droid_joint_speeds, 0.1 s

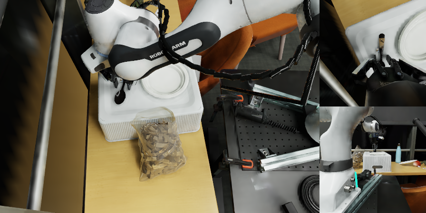R joints -3 45 -4 -78 3 122 -91, 730 -79 171, -1 0 -100, -99 13 1, 45. Camera 568 359 879, 3 -45 -89, -100 -6 -1

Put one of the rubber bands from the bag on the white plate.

[0.00, 0.00, 0.00, 0.00, 0.00, 0.00, 0.00, 0.50]
